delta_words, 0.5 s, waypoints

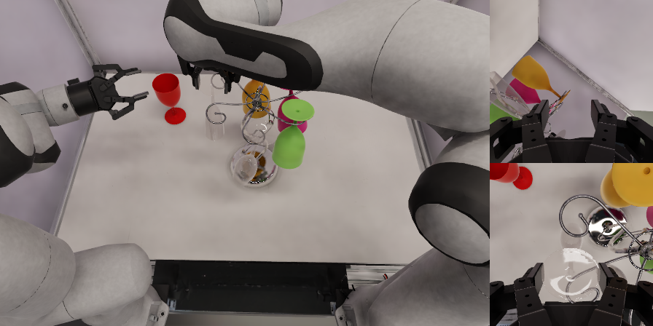R -76 565 528, -7 100 2, 99 7 -13, 57. L -267 619 583, 90 7 42, -22 -78 58, 47. Camera 947, 0 87 50, 100 1 0

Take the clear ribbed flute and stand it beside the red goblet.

R left 69 up 5 away 43 tipnear 1 tipleft 7 close 40 L right 3 up 15 near 18 tipnear 18 cw 4 tipright 11 open 1
